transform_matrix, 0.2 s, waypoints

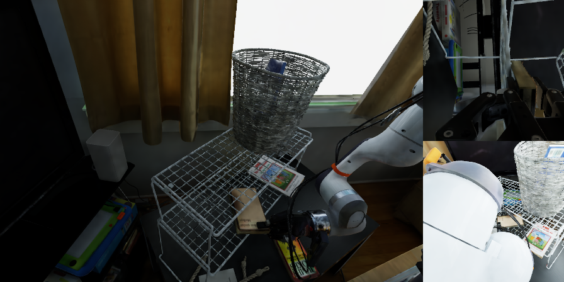R 346 128 202, 24 97 -1, 5 0 100, 26. Camera 26 450 871, 73 -30 -61, -34 -94 5
matrix: -0.969 0.048 0.242 0.346 0.242 -0.003 0.970 0.128 0.048 0.999 -0.009 0.202; gripper: 0.026

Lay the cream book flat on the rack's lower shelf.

matrix: -0.971 0.050 0.234 0.344 0.234 0.006 0.972 0.123 0.047 0.999 -0.017 0.203; gripper: 0.050
